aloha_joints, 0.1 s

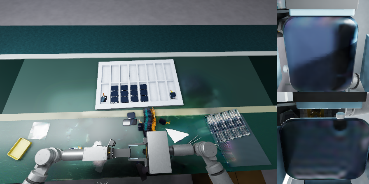R joints 118 -101 73 61 88 -70 -88, 346 -1 188, -1 100 0, -100 -1 0, 45. L joints -97 -96 114 -83 -87 66 -2, 344 17 187, 0 -100 1, 0 1 100, 45. Camera 342 -12 770, 43 -4 -90, -3 -100 3
[-1.698, -1.674, 1.987, -1.446, -1.524, 1.151, -0.033, 0.55, 2.062, -1.768, 1.276, 1.066, 1.537, -1.219, -1.542, 0.55]

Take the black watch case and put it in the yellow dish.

[-1.697, -1.671, 1.993, -1.455, -1.518, 1.147, -0.038, 0.48, 2.063, -1.764, 1.276, 1.064, 1.534, -1.218, -1.541, 0.51]
